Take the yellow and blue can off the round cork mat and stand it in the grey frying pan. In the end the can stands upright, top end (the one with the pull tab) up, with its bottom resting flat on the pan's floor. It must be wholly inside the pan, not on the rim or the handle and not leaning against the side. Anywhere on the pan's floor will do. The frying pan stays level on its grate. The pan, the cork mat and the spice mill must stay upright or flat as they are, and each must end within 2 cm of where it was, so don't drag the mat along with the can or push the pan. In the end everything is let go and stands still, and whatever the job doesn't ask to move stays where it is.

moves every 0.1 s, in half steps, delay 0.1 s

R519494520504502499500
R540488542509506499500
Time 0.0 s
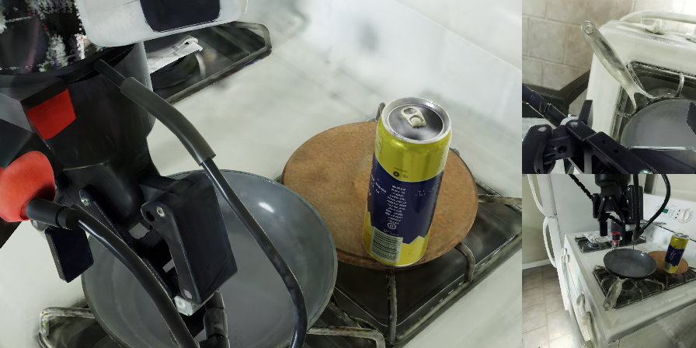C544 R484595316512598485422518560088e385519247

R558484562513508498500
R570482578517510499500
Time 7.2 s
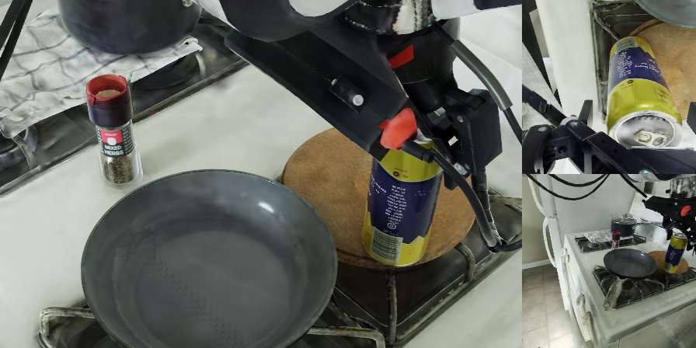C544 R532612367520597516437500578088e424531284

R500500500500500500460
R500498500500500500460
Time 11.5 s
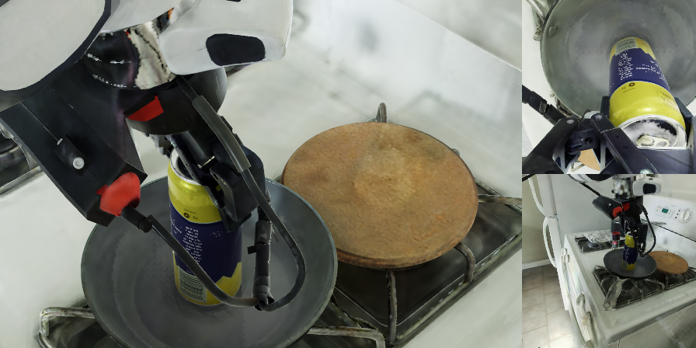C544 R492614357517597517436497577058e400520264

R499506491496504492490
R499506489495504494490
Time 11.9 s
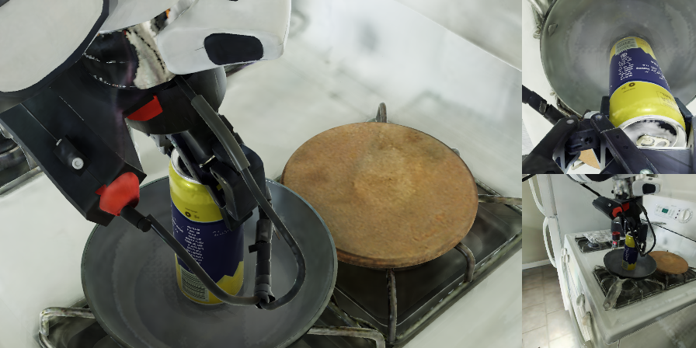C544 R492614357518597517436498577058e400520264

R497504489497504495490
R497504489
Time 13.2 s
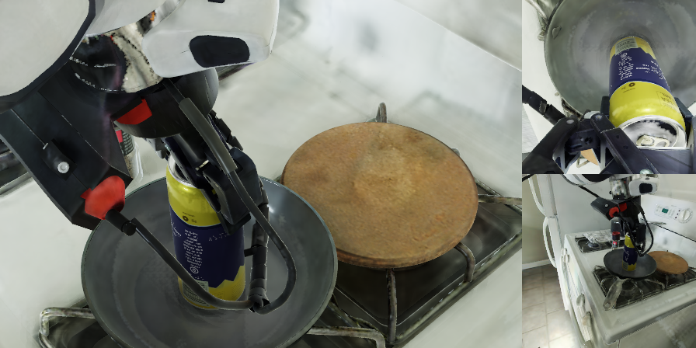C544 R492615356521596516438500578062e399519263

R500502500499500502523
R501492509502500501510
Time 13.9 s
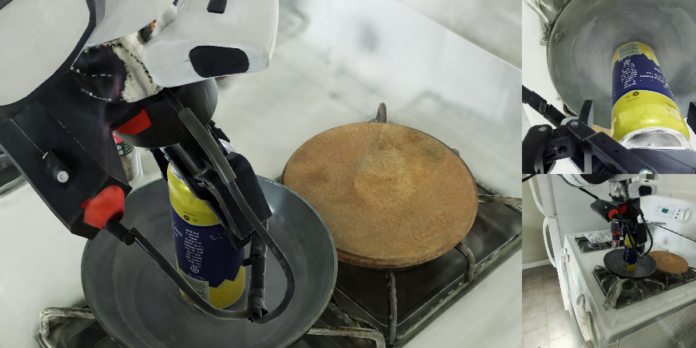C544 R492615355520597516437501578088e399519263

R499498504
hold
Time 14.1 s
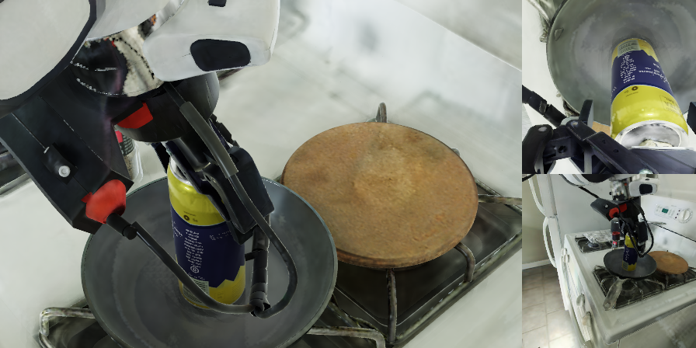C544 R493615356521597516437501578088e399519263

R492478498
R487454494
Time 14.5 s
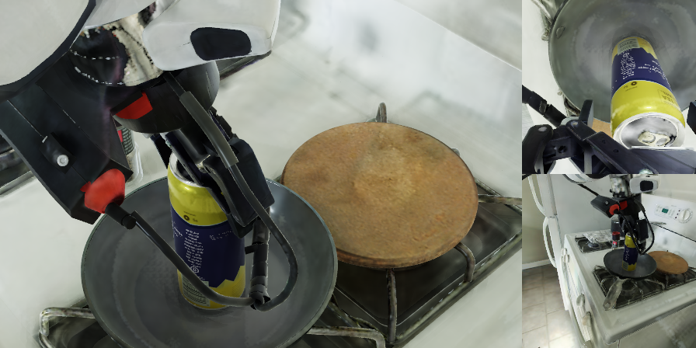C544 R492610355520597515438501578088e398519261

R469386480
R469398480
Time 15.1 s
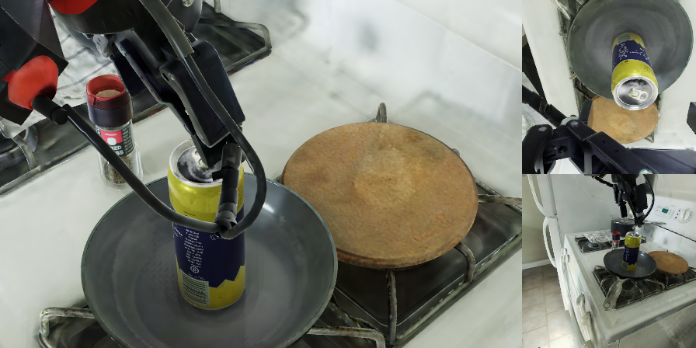C544 R488592352521596516438501578088e392519254

R497508503
R497508503
R497508503
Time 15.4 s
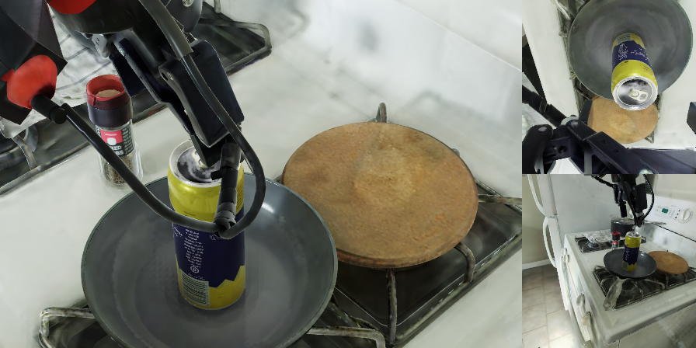C544 R488592352521597516438501578088e392519254

R499508504
R501506503
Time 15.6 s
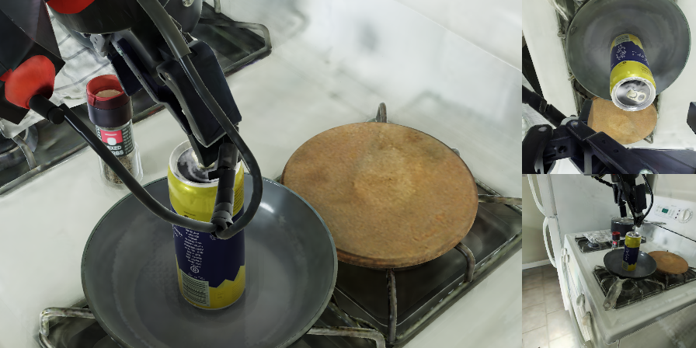C544 R487592352520597516438500578088e392519254

R502506501
R504504501
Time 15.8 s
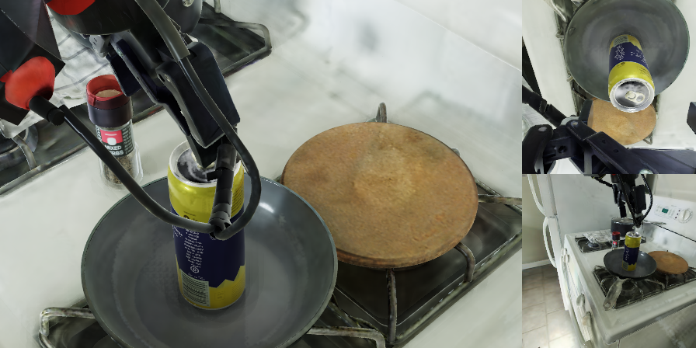C544 R487593352520597516438500578088e392519255

R504500499
R504498499
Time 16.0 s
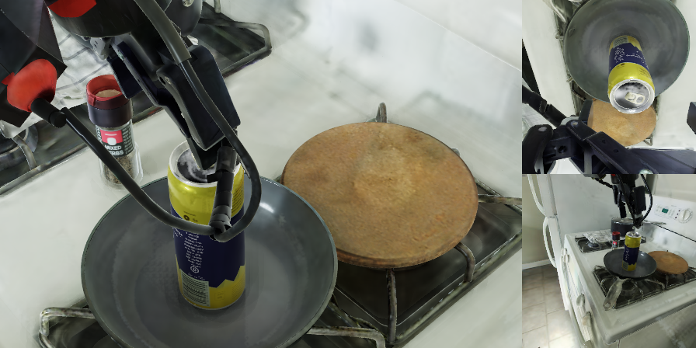C544 R487593353520597516438500578088e392519255

R504498499
R504498499
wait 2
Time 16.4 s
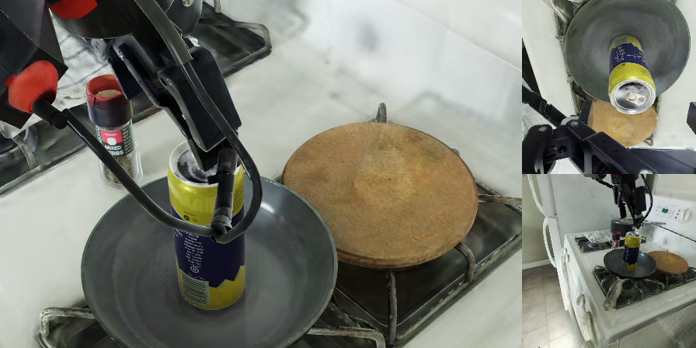C544 R487593352520597516438500578088e392519255

hold
hold
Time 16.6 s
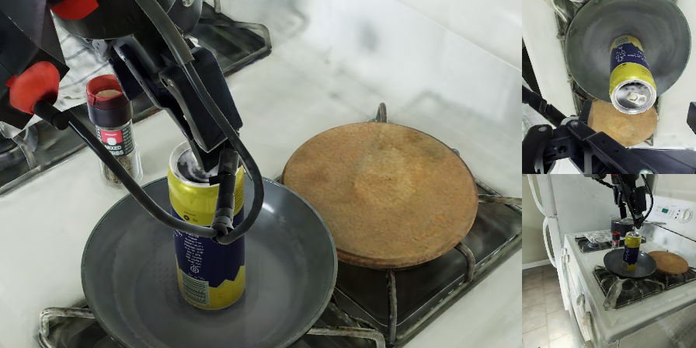C544 R488593352520597516438500578088e392519255

hold
hold
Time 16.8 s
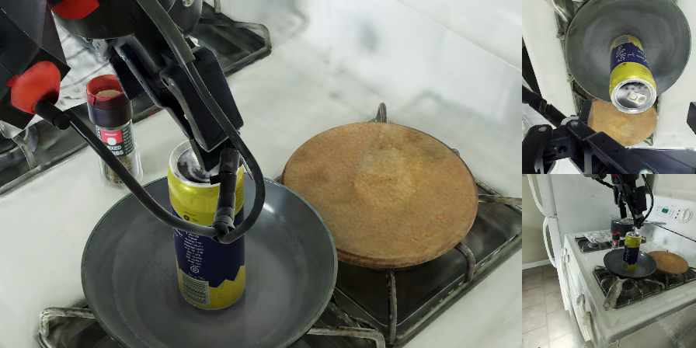C544 R488593352520597516438500578088e392519255

hold
hold
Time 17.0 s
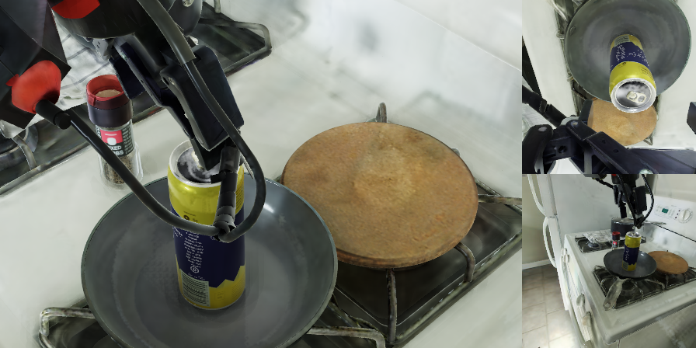C544 R488593352520597516438500578088e392519255

hold
hold
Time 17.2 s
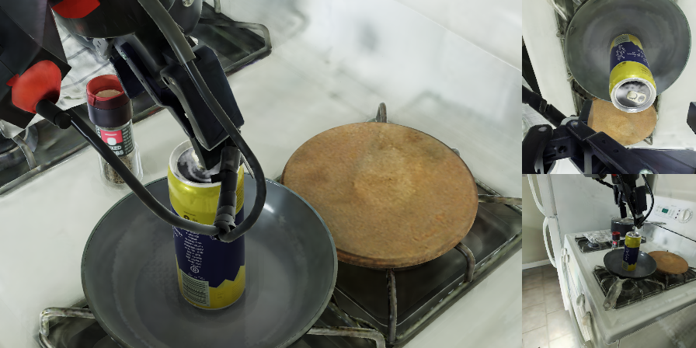C544 R488593352520597516438500578088e392519255

hold
hold
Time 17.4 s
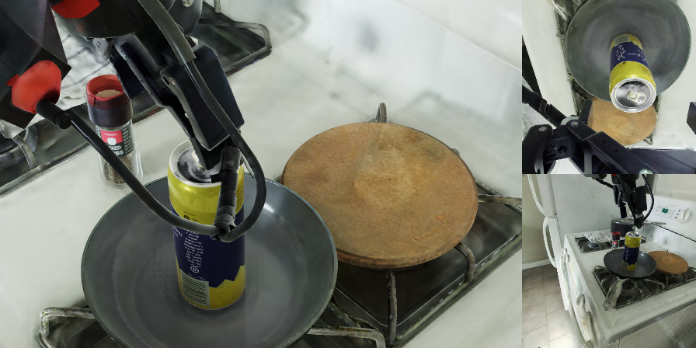C544 R488593352520597516438500578088e392519255

hold
hold
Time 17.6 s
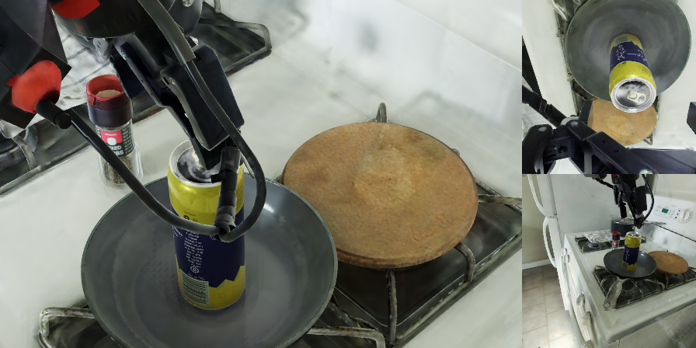C544 R488593352520597516438500578088e392519255

hold
hold
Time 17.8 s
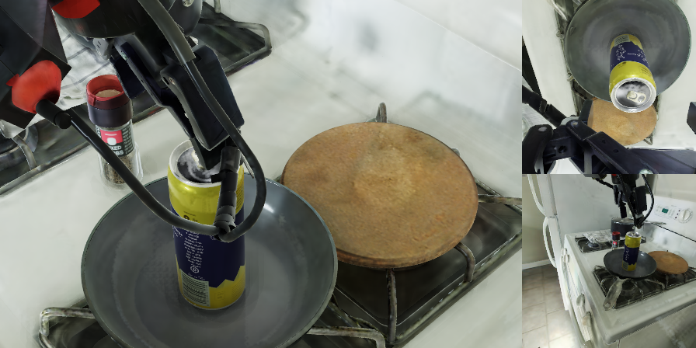C544 R488593352520597516438500578088e392519255

done
